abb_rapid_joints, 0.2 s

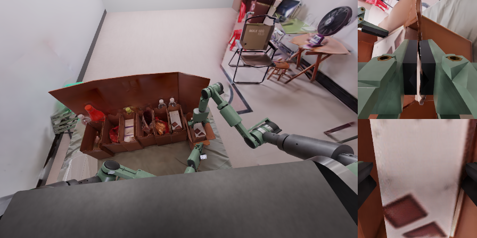R joints 132 -94 -99 -66 14 104 22, 534 -181 144, -1 0 -100, 9 -100 0, 74. L joints 59 115 17 -57 33 72 -45, 378 -173 167, 74 -47 -47, -60 -15 -79, 2. Torso joints 556. Base. Head -6 57. Camera 109 -4 926, 54 -5 -84, -10 -100 -1
T_ROB_R: MoveAbsJ [131.8,-93.5,-98.9,-66.4,14.0,103.8,21.9], vmax, fine, tool0;
T_ROB_R: g_MoveTo 74.1;
T_ROB_L: MoveAbsJ [58.8,115.3,17.1,-57.3,32.6,71.6,-44.7], vmax, fine, tool0;
T_ROB_L: g_MoveTo 2.3;
Set_torso [556.2];
Set_base [0.0,0.0,0.0];
Set_head [-5.7,57.3];

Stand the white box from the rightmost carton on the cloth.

T_ROB_R: MoveAbsJ [132.3,-94.3,-99.8,-65.7,12.6,104.0,23.1], vmax, fine, tool0;
T_ROB_R: g_MoveTo 75.2;
T_ROB_L: MoveAbsJ [58.8,115.4,17.2,-57.5,32.5,71.7,-44.4], vmax, fine, tool0;
T_ROB_L: g_MoveTo 0.0;
Set_base [0.0,-0.1,0.0];
Set_head [-5.7,57.2];
